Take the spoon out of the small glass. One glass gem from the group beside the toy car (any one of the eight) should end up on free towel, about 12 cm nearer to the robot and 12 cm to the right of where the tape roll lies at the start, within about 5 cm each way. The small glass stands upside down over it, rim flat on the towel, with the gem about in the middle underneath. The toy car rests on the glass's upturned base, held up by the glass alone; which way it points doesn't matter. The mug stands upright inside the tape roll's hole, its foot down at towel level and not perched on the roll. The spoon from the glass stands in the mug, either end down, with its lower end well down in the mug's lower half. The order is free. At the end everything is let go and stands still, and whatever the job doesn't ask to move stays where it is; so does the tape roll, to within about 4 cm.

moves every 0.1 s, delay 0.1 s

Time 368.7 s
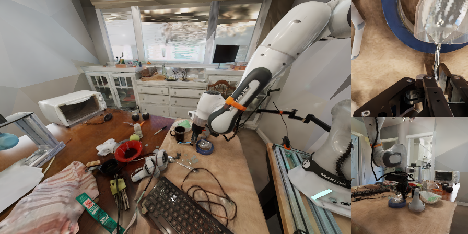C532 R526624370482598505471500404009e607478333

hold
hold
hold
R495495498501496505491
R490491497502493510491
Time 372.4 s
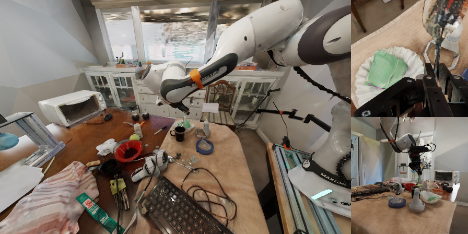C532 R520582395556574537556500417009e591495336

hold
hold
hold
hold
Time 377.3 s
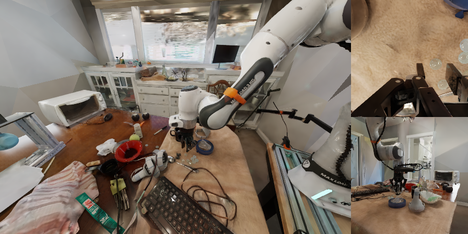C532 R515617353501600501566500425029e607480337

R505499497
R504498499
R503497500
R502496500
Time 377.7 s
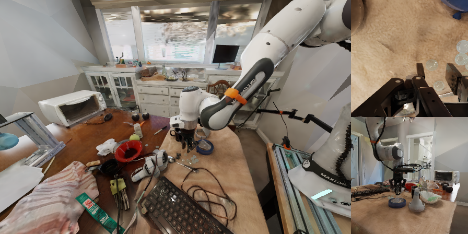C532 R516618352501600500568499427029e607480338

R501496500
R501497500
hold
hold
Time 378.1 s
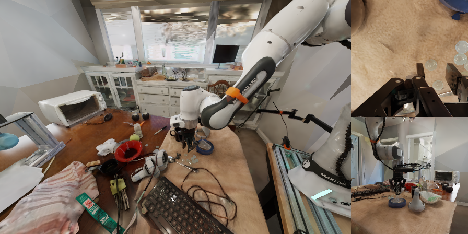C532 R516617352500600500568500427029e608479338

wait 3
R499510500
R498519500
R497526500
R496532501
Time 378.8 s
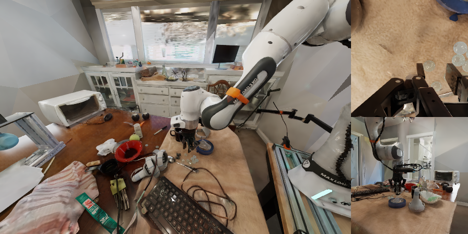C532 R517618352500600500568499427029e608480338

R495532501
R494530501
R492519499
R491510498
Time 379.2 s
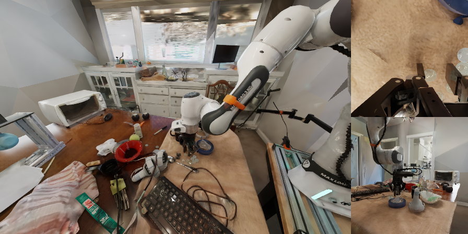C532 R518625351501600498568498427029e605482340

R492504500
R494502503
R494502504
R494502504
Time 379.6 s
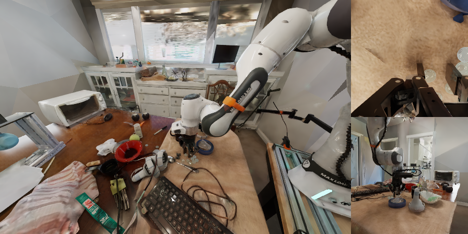C532 R518626350501600498569498427029e604483340

R494502504
R494502504
R494502504503501500471
R495502503502501500471
R495503502502500500474
R497503500501500500483
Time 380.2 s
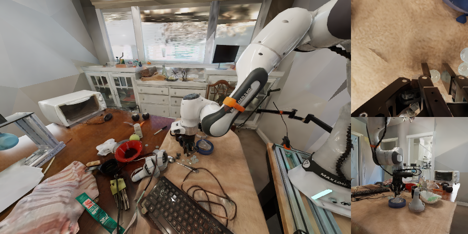C532 R517626351500600500568500427017e604483340

R498504500500500500484
R499504500499500500484
R499503500499500500484
R499502500
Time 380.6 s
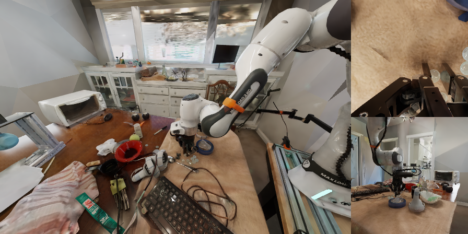C532 R517626351500600500568500427017e604483339

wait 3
R501489500
R502476500
R508463502499502500490
R516452503499503499490
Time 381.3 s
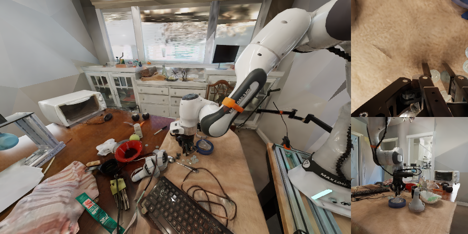C532 R515625352499600500568501426017e604483339

R533449507500506498490
R549450509500508498490
R572461513500512498490
R589472516500516497490
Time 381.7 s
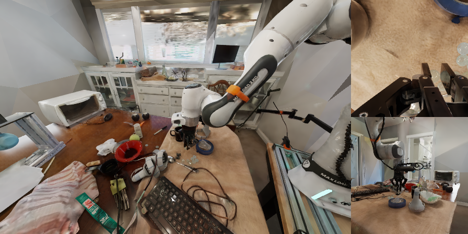C532 R519615355498600500561501421017e611477337

R599482519500518498490
R601488520501520499490
R600491520501520500490
R599492520502521500490
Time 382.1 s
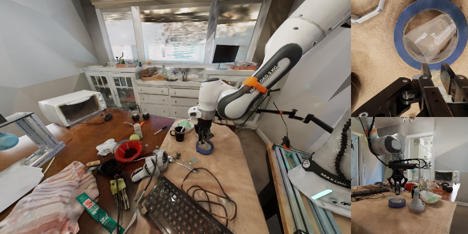C532 R542612362501600498544498410017e623469331

R597492520502521501490
R595492520502521501490
R589497517502519501490
R583502516502517501490
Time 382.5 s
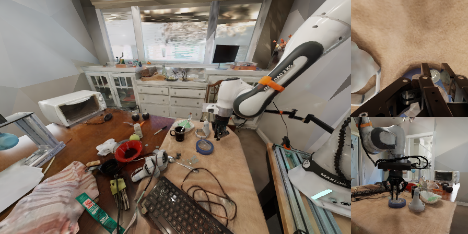C532 R568613370502600498523498403017e634465325

R566511510502513502490
R551518506502510502490
R532518501501506501490
R520517498
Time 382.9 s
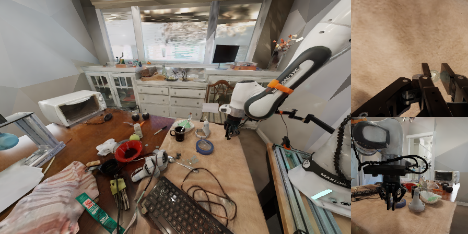C532 R586617375501600499508499400017e639464324

R511511498
R508506499
R507502499
R506499500
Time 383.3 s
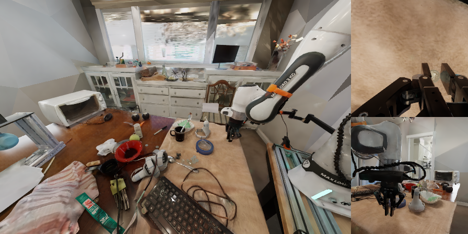C532 R588621374500600499507499400017e637464326

R506498500
R506498500
R506498500
R505498499
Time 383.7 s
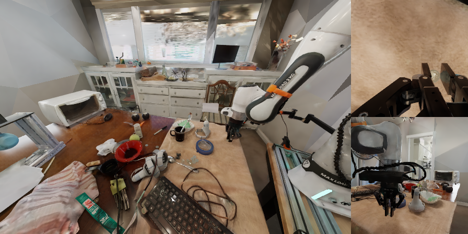C532 R588621375501600499507499400017e637464327

R504498498
R502497498
R501497498
R500497499
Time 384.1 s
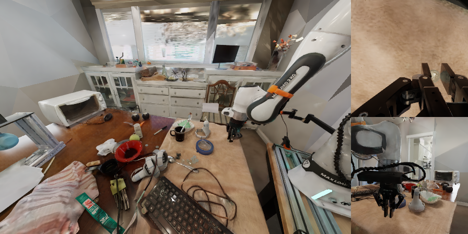C532 R590621374501600499507499400017e638464327

R500498499
hold
hold
hold
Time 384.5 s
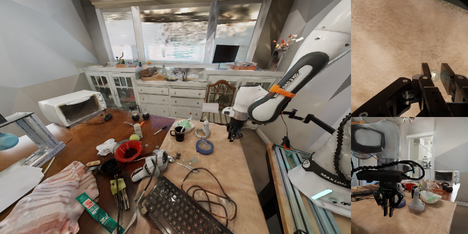C532 R590620374500600500507500400017e638464325

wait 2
R501509501
R502518503
R502523503
R500526502
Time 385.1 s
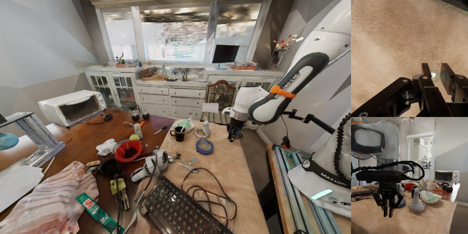C532 R590621374501600501507501400017e638464326

R501521501
R503515500
R502510502499500501520
R501506503500500501520
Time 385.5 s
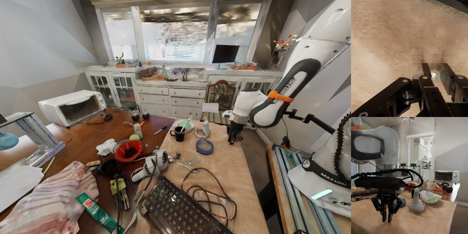C532 R591626374501600500507500400017e635466331

R500505503500500501520
R500505502500500500512
R500505502
R500505502
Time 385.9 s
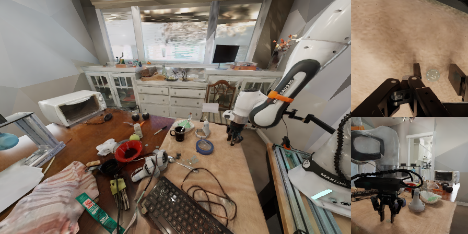C532 R591626374500600500506500400036e635466331

R500505501
R499504500
R498503500
R497501500
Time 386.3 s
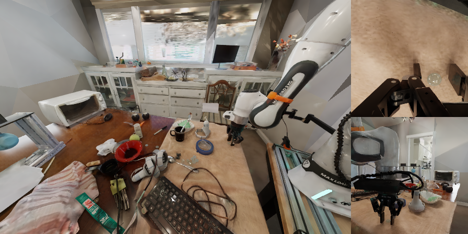C532 R592627374500600500506500400036e635466333

R497501500
R497501500
R496487500
R496474500
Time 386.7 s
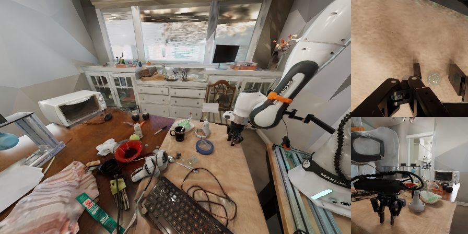C532 R592627374500600500506500400036e635466332

R490462498500501502500
R486451495501502503500
R468451490503505508500
R453455484505508512500
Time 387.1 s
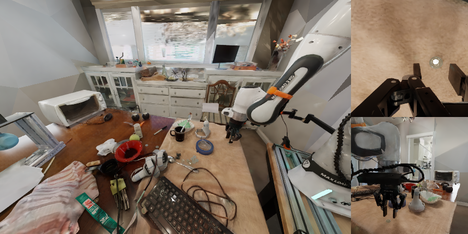C532 R587620375497600502502502400036e637464327

R438467478506512516500
R429476476507515518500
R428485477506516519511
R430491479504516519511
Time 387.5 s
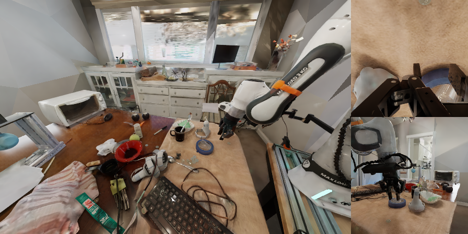C532 R567610371482598510491509401038e638463319

R440500485501515516509
R448507489500513514500
R466514495499509509500
R480518499500506505500
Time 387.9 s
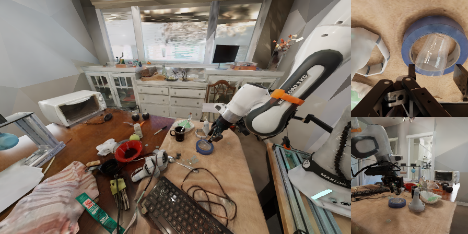C532 R549609365466593517476509403048e631465322

R491514503500504501500
R497508505
R498502504
R499498504
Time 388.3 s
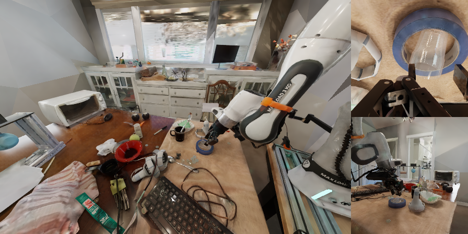C532 R545613364465592518471507404048e624468326

R500497505
R501497505
R501498503
R501498501
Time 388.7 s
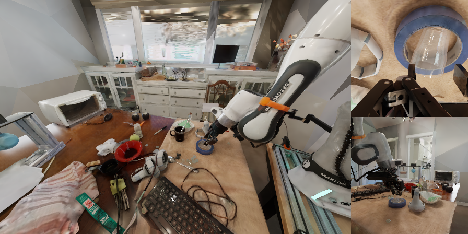C532 R545613365465592518471508405048e623468326

hold
hold
hold
hold
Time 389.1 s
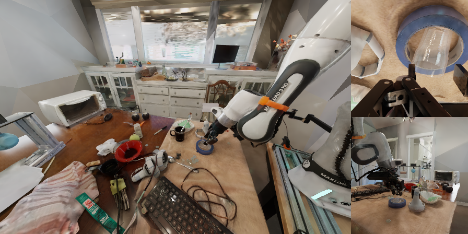C532 R545613365465592519472509404048e623468326

hold
hold
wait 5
R502501499
R502501499
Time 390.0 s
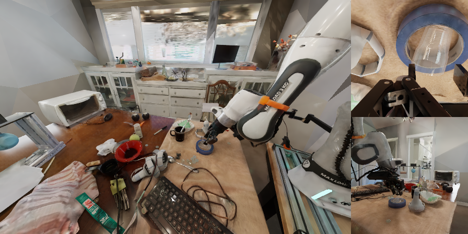C532 R545613365465592519472509404048e624468326

hold
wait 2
R500505501498504501500
R499510502496508502500
R498515503495511502500
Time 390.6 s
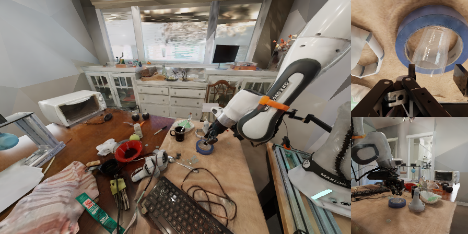C532 R545613365465592518471508405048e624468326

R497521503495512502500
R495524503496511502500
R492525503497510503500
R491526505498508503500
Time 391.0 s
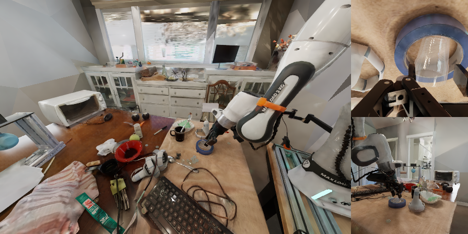C532 R547616365467593517463503407048e622469328

R491527505499506503500
R491525505500504503500
R490523505500503503500
R491517502500503503500
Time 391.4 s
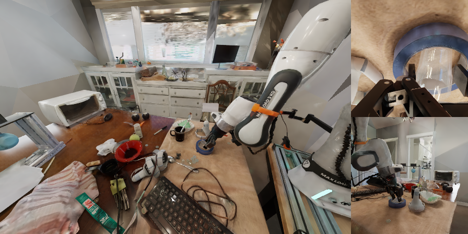C532 R547622365467593517459502409048e617472332

R492512500500502503500
R493508500500502503500
R494507501500502503500
R494506502500502502500
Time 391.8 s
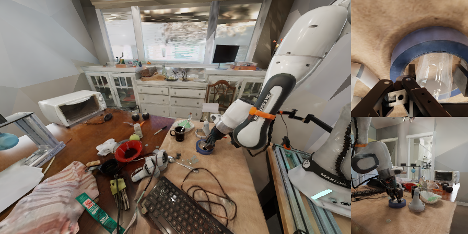C532 R546624365467593517459502409048e615474334

R494506502500502502500
R494506502500502502460
R494506502500502502460
R494506501500502502460
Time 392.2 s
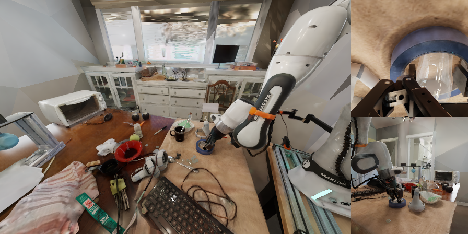C532 R546624365467593517458502409047e615474334

R495506501500501502460
R496506500500500501460
R497506500
R498506500
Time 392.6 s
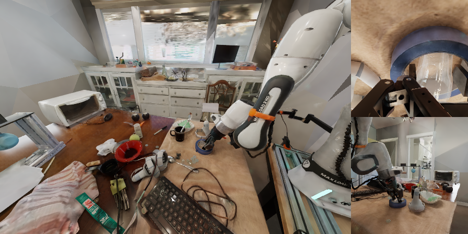C532 R545624365465592519457502410046e614474335

R498506499
R498506499
R500493499
R501480498
R505466497498498498490
R509453497498497497490
R518446498497491492490
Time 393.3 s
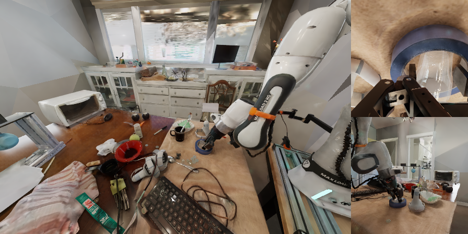C532 R545622365465592518457501410046e617473333

R528445500497486488490
R539455501496480483490
R545464500496476481490
R546476501495473479490
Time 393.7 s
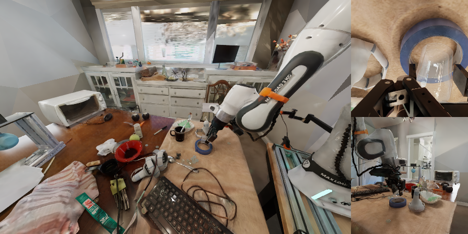C532 R549611366475596509470501405046e629466325

R543483503495472478490
R539488506497472476490
R536491507499473475490
R534492507501474474490
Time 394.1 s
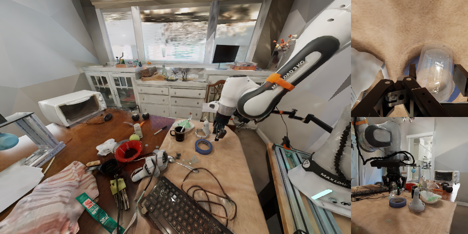C532 R561608367496600502496501400046e636464321

R532493507503476473490
R529494508506477472490
R526494507508479472490
R523495506510481472490
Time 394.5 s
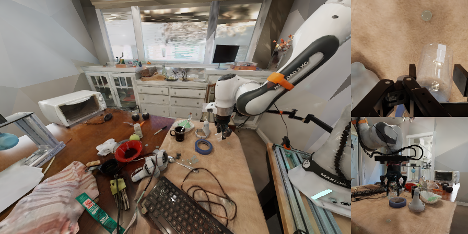C532 R571607370522597508522503402046e635464322

R521494505512482472490
R519494504514483472490
R518493504516483472490
R518493505517483472490
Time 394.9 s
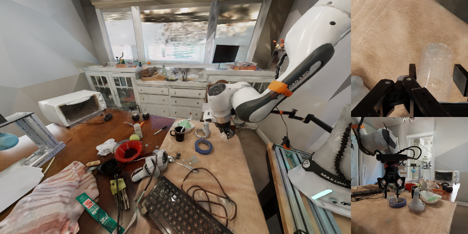C532 R578607372544586526542506409046e628466325

R517494505517484472490
R517496506518484473490
R517497507518484473490
R516501507517485474490
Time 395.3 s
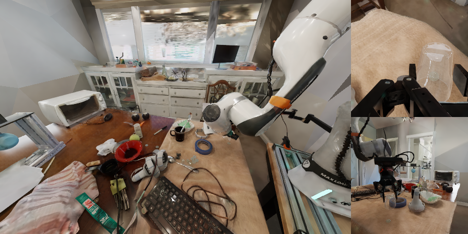C532 R584608374558566548560506420046e619470327

R515504506517486475490
R512511505515488479490
R509517504513491483490
R505516504509495489490
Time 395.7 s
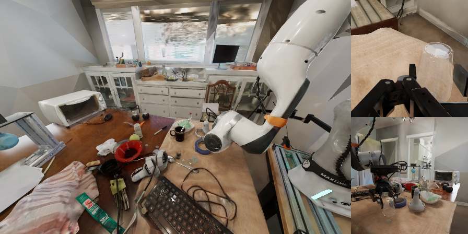C532 R589612375562544565572501431046e607477330

R502513504507498493490
R500503505505499496490
R498494505505500498490
R498488504504500498490
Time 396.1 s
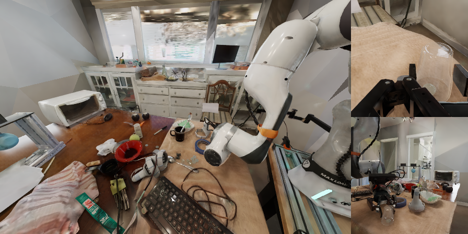C532 R591619375562538568574498433046e599484332

R498487504504500499490
R499488503504500499490
R500488503503500499490
R500489502503500499490
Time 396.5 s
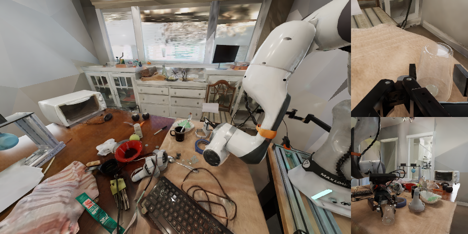C532 R590618375563537569574499433046e598485332

R501491501
R501493500
R502495499
R502496499
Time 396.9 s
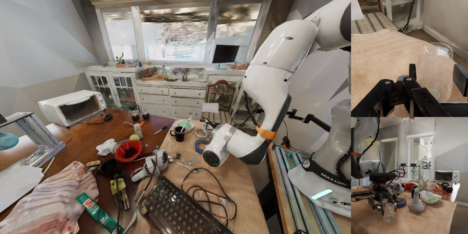C532 R590617376562535570575500433046e598485331

R502498499
R503499498
R504500497
R503500498
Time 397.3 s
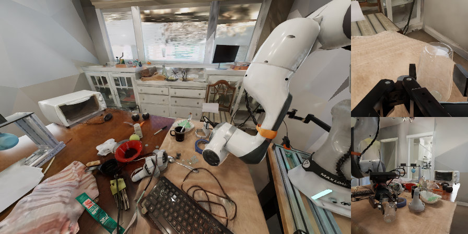C532 R590616376563535570574501433046e599484331

R503500498
hold
hold
hold
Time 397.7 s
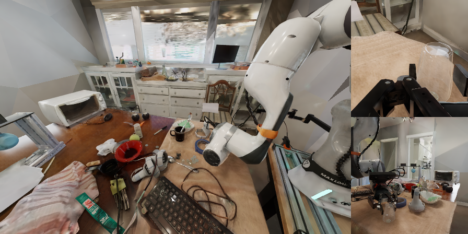C532 R591616376563534570574500433046e599484331

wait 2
R499502500
R499502500
R499502500
R499502500
R499502500
R498506499
R497510499
R497513499
R498515500
R498514500500500499528
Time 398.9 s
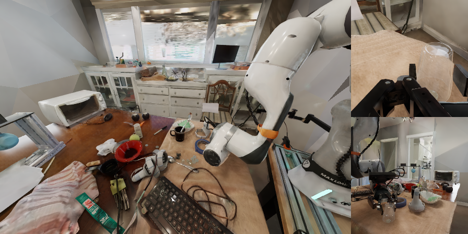C532 R590616375563535569574500433046e599484331

R498512501500500499528
R496510502501500500528
R495508503501500500522
R495508503501500501513
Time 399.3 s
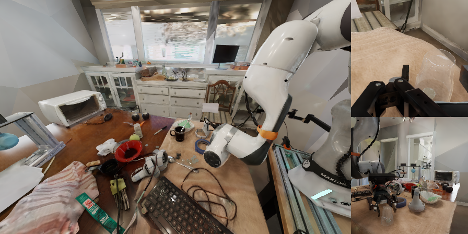C532 R591618375563535569574499433065e598485331

R495508503501500501505
R496507503
R497506503
R498504503
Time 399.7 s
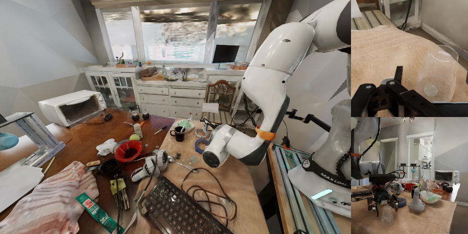C532 R590619375563535569574499433074e597486332

R499502502
hold
hold
R500498500
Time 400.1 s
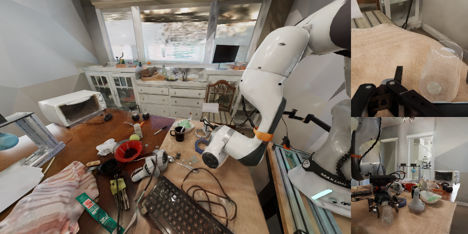C532 R590620376563535569574500433074e596487332

R500498500
R495487494
R490477488
R483467482499501501500
R479458477499502501500
R472458475497505504500
